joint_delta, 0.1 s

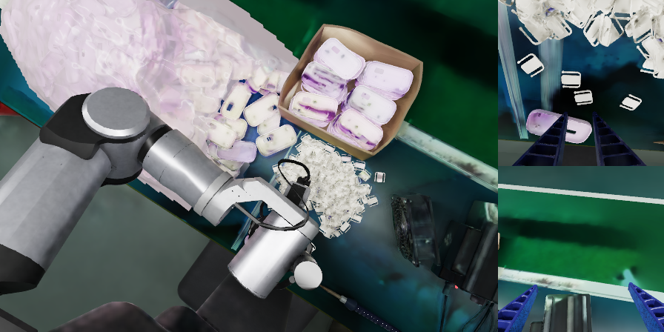R joints 1 -48 -13 -127 -50 60 -85, 442 -322 244, 80 20 -57, 26 -97 2, 103. L joints -53 29 -77 -111 56 85 -16, 159 21 25, -13 -3 -99, 24 -97 0, 31. Camera 318 46 754, -10 17 -98, 57 -80 -19

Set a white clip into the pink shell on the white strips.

L507501510504498502487500
